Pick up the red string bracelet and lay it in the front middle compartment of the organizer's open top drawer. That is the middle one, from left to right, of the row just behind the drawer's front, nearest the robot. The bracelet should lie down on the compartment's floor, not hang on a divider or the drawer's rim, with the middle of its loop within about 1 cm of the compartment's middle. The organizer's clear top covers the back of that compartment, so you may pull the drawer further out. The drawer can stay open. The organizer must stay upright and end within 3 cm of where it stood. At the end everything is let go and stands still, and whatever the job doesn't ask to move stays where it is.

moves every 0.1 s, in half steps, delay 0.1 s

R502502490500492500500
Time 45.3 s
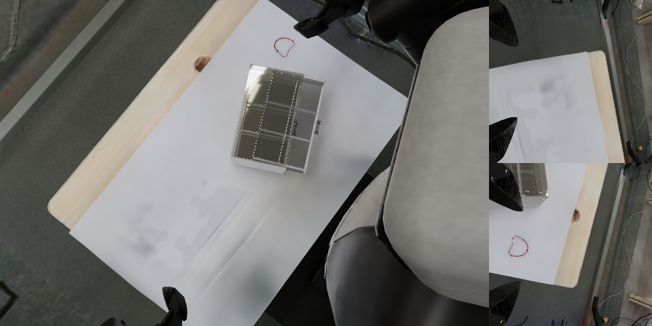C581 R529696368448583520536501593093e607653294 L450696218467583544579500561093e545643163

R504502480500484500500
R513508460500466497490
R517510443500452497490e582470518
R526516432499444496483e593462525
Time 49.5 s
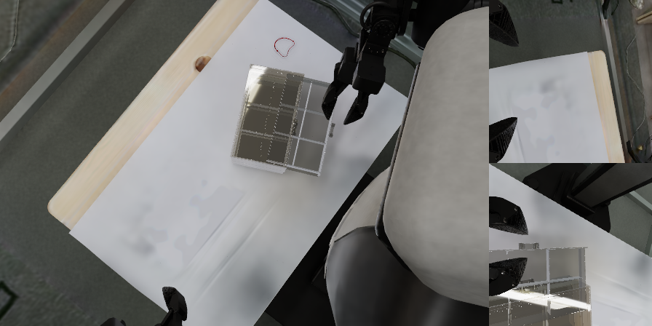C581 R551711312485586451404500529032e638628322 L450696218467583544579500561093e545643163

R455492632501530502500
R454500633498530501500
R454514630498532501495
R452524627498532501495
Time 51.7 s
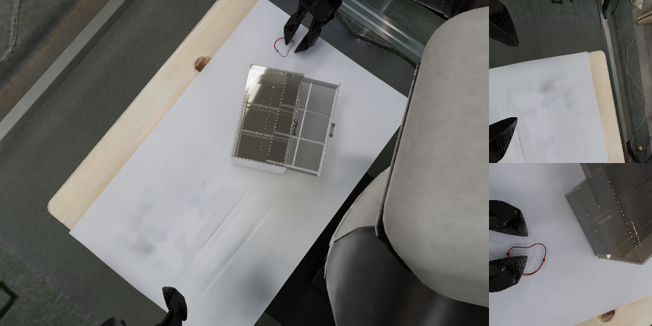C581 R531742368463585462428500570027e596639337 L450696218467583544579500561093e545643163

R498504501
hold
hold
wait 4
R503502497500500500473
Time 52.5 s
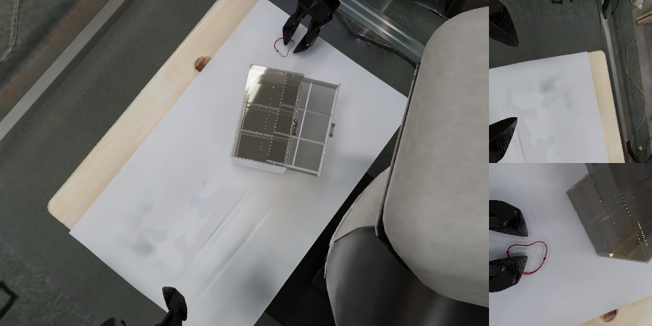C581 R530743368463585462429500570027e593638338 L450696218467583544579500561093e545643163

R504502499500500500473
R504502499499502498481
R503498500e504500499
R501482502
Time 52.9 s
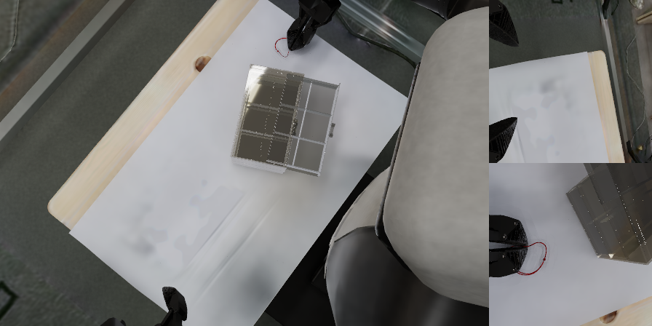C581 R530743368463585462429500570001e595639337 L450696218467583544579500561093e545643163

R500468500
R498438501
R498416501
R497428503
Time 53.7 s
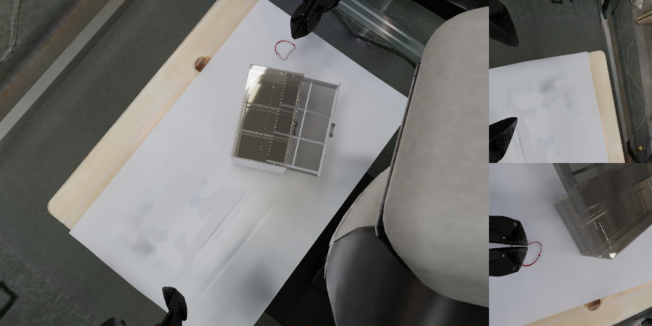C581 R531727367463585462429501570000e608637335 L450696218467583544579500561093e545643163

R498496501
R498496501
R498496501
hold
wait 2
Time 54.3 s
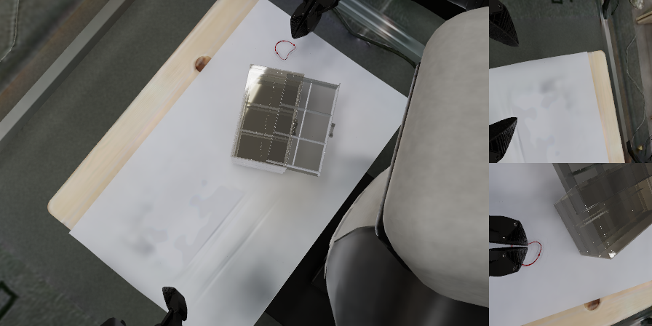C581 R531726368463585462429501570000e608637335 L450696218467583544579500561093e545643163

hold
R500512497501504502514
R500524494501508502509
R501546486499516498523
R502560485499522498518
R504558486499514498514
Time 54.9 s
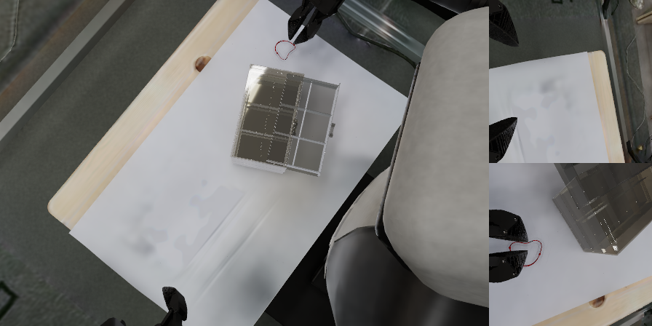C581 R530732367459585466435499576015e608639333 L450696218467583544579500561093e545643163

R506548492499504498506
R500536500
R498530501
R497518500
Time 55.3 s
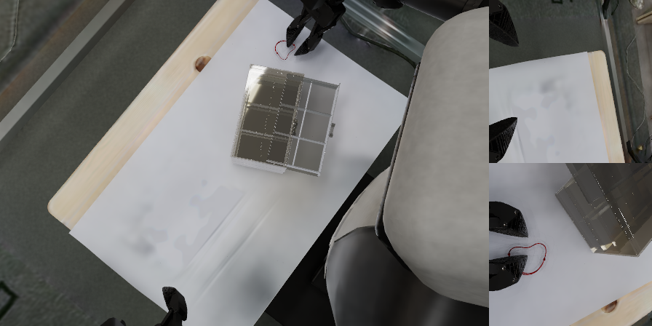C581 R531741365458585467438500578025e605641331 L450696218467583544579500561093e545643163

R499506498
hold
hold
hold
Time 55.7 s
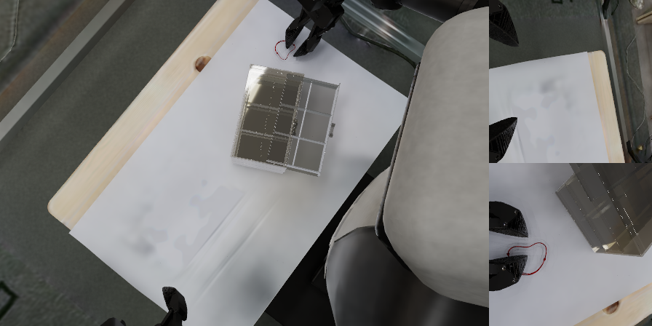C581 R531742365459585467438500578025e604641332 L450696218467583544579500561093e545643163

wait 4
R500486500
R500470500
R497482503
R497506503501496502500
R497524500
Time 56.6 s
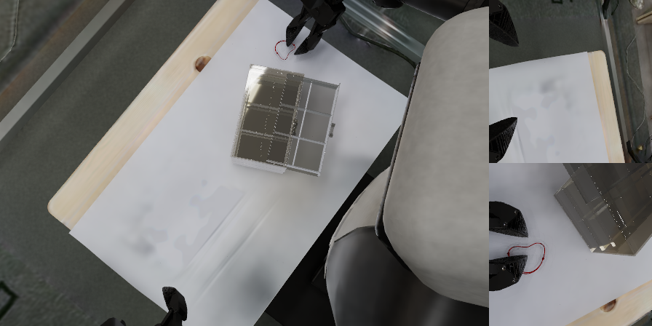C581 R531739365459585467438500578025e606641331 L450696218467583544579500561093e545643163

R496528501
R498516501
R500504503
R502504499
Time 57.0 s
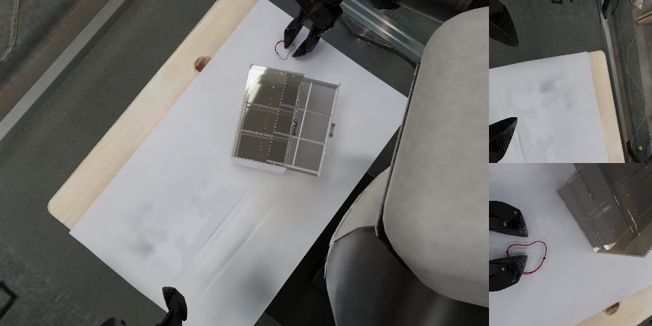C581 R530743366459585467436499577026e602641332 L450696218467583544579500561093e545643163

R502504499
R503504497
R503504497
R503504497
R504504499
R504502499499500498474
R504498499499500498474
R503500500500502500482
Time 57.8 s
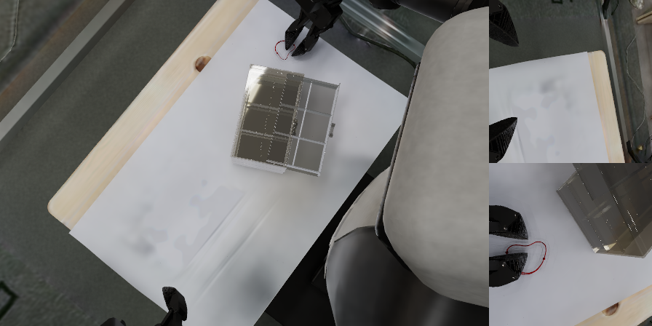C581 R530743365459585466436500577010e602641332 L450696218467583544579500561093e545643163

R500500500500500500504
R500500500500500500505
hold
hold
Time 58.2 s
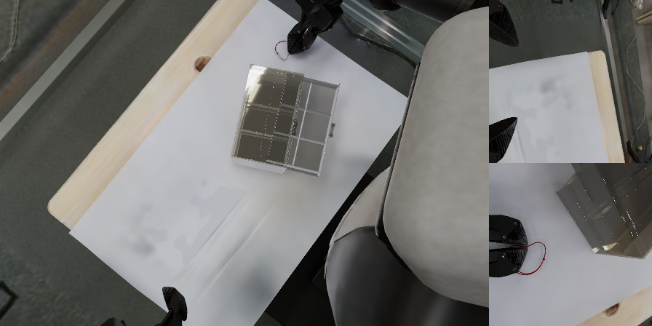C581 R530743365459585467437500577002e603641332 L450696218467583544579500561093e545643163

hold
R500498500500500500496
R500496500
hold
hold
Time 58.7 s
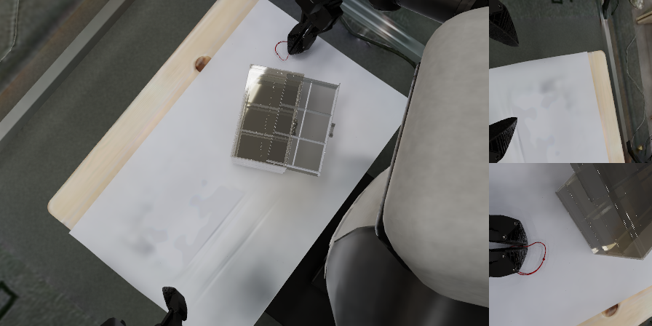C581 R530742365459585467436500577001e603641332 L450696218467583544579500561093e545643163

R500484503
R500470503
R498440501
R498418501
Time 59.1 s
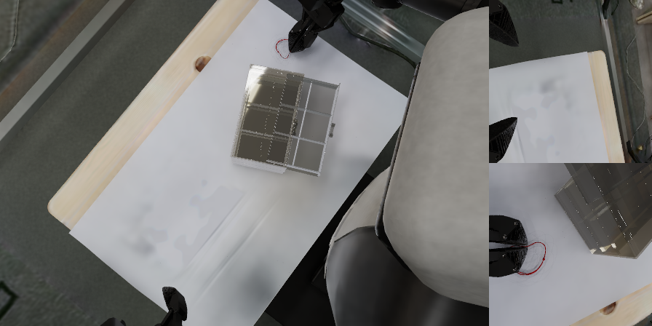C581 R530740365459585467437500577001e605641331 L450696218467583544579500561093e545643163

R497428503
R497450500
R500478497
R497492500
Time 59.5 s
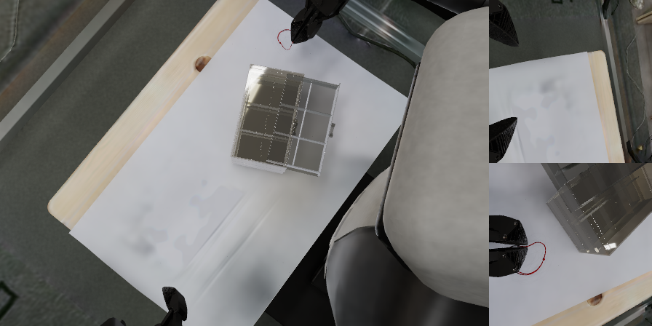C581 R530727365459585467437500577001e613639331 L450696218467583544579500561093e545643163

R500498500
hold
hold
R497496500
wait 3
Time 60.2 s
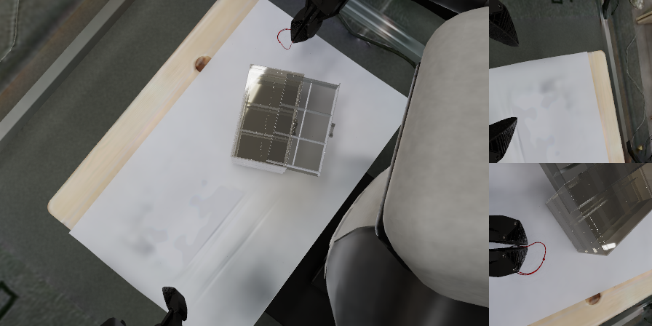C581 R530726365459585467436500577001e614638331 L450696218467583544579500561093e545643163

hold
R502488493499498498499
R505478485499496498499
R508450467499488498499
R515428450496484495499
R518418429495478494499
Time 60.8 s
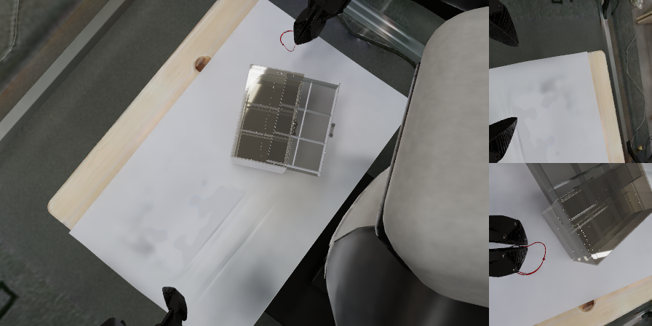C581 R532719360463585463433503574001e618637330 L450696218467583544579500561093e545643163

R522422409493474492499
R529450390492466491499
R534476380489460488499
R537498372490456485499
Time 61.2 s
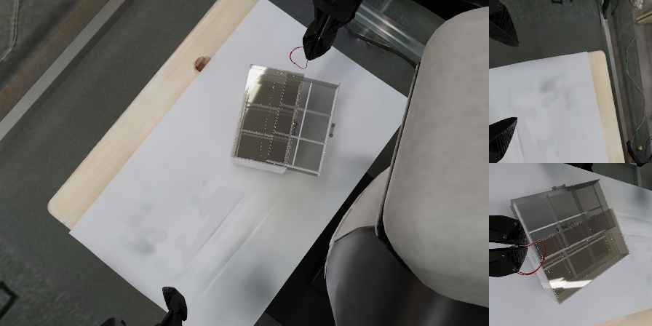C581 R537706341477584452419511558001e625633331 L450696218467583544579500561093e545643163

R533508373493456485499
R529516384494464487499e492490518
R526520395495470488499e489490520
R520518429498478491499
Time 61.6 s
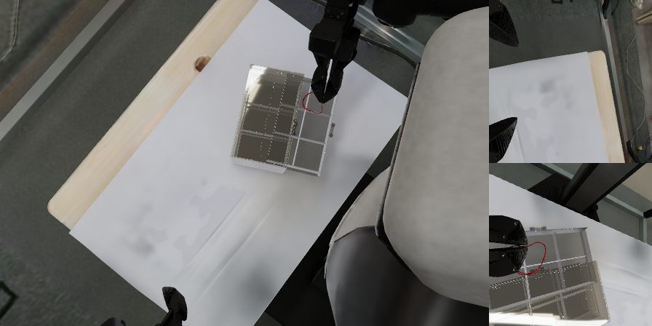C581 R544707317500583444409522534001e624632332 L450696218467583544579500561093e545643163

R512512453496484495499
R504506480499494498499
R500504494e496494511
Re498492510
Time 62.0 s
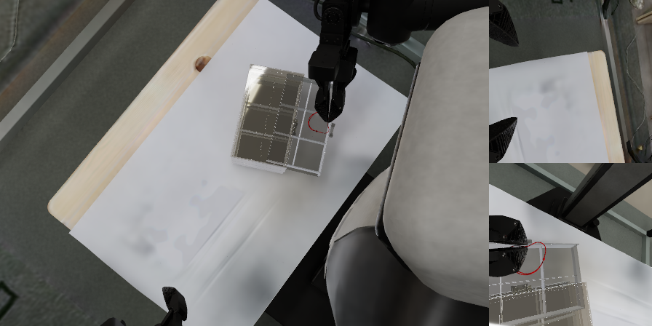C581 R546709309507582443407526525001e623633333 L450696218467583544579500561093e545643163

hold
hold
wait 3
R497514503
R497528505
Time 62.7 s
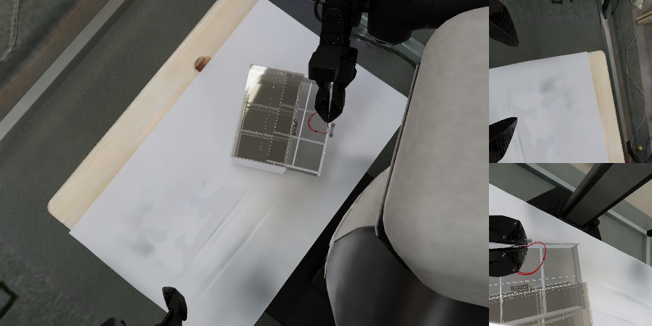C581 R546710309507582443407526525001e623632334 L450696218467583544579500561093e545643163

R498538504
R500542503e484504506
R502540499e485502507
R504536502
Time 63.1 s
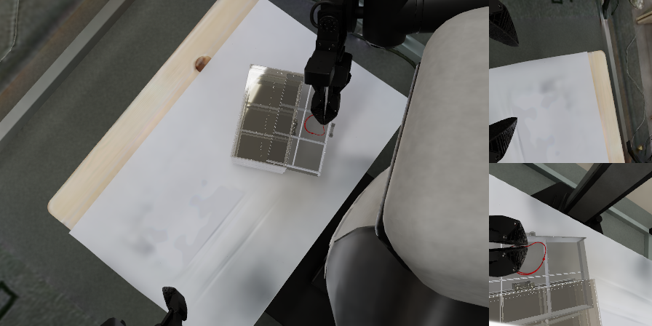C581 R545717310507582443407525525001e621633334 L450696218467583544579500561093e545643163

R503520500
R501508502
hold
hold
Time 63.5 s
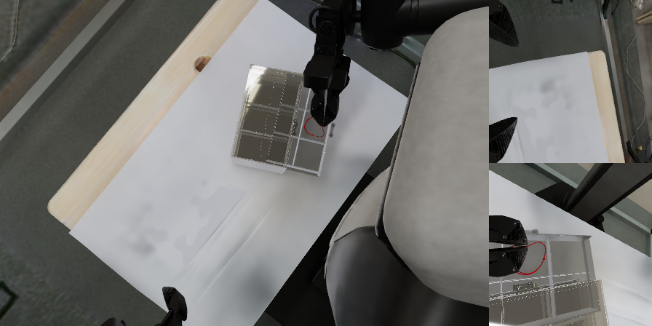C581 R546721310507582443407526525001e619634334 L450696218467583544579500561093e545643163

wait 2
R500500500500498500514
R500500500500498500509
R500500500500500500506
hold
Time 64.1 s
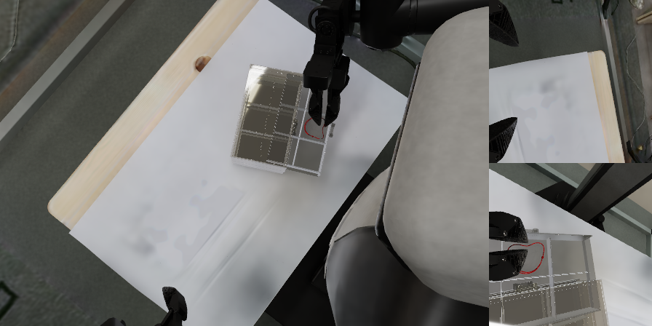C581 R546721310507582443407525525008e619634334 L450696218467583544579500561093e545643163

hold
hold
R500486500
R500474500
R503450513500500500521
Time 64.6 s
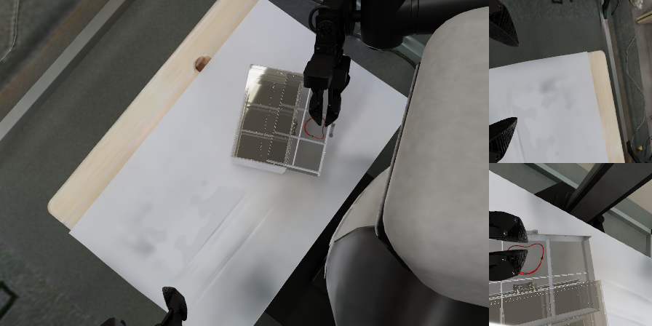C581 R546719310507582443407526525008e620633334 L450696218467583544579500561093e545643163

R508432527500500500521
R512432553501500502540
R517438568501500502540e515442545
R515456556500500500540e509448540
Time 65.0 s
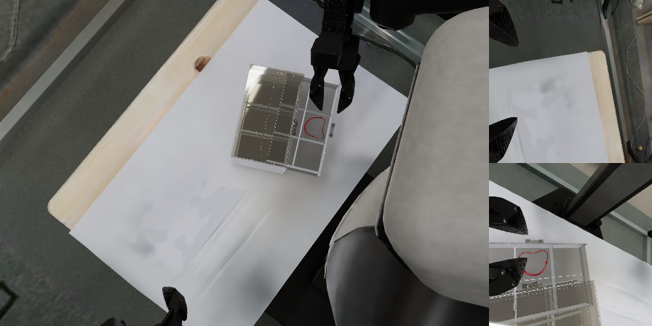C581 R548707316507581443407526525040e623627339 L450696218467583544579500561093e545643163

R506472540503500500540
R502488517500500500531
R498494507500500500520
R498498501500500500509
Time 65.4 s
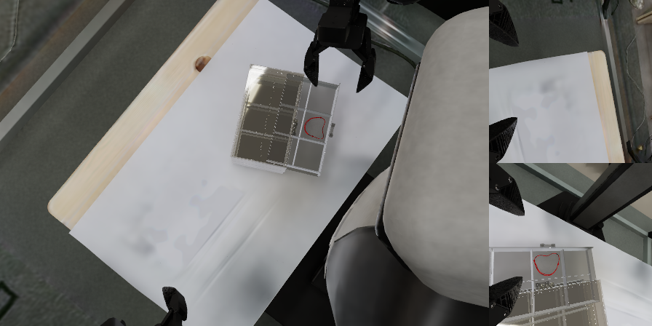C581 R550702323508582443407526525086e624621343 L450696218467583544579500561093e545643163

hold
hold
hold
hold
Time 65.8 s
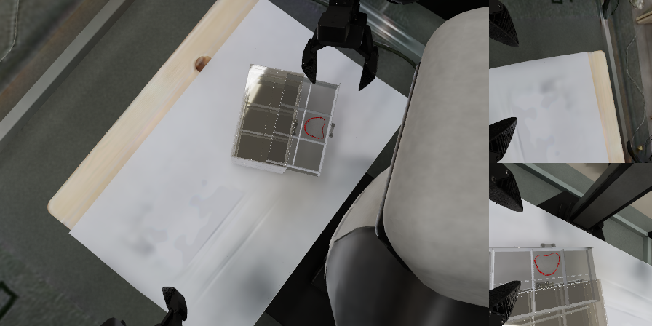C581 R550702323508582443407526525092e624621343 L450696218467583544579500561093e545643163

hold
hold
hold
hold
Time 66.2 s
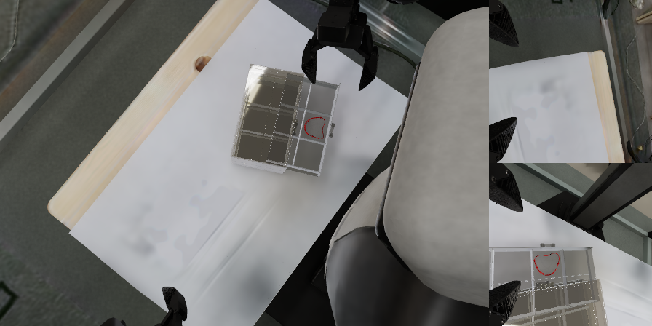C581 R550702323508582443407526525092e624621343 L450696218467583544579500561093e545643163

hold
hold
hold
hold
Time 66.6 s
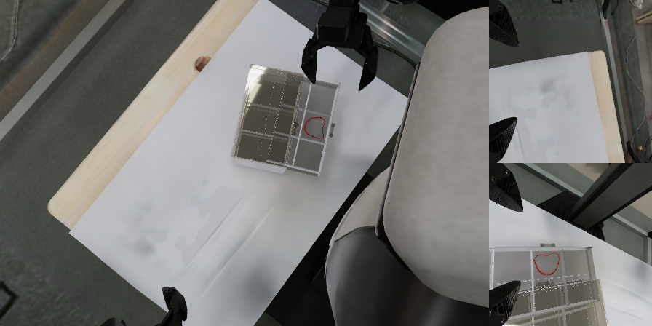C581 R549702323508582443407526525092e624621343 L450696218467583544579500561093e545643163

hold
hold
hold
hold
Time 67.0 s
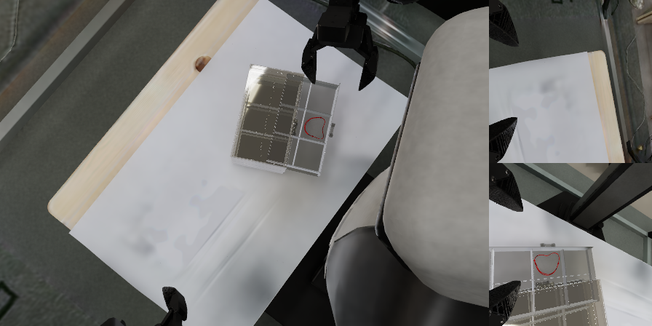C581 R549702323508582443407526525092e624621343 L450696218467583544579500561093e545643163

done
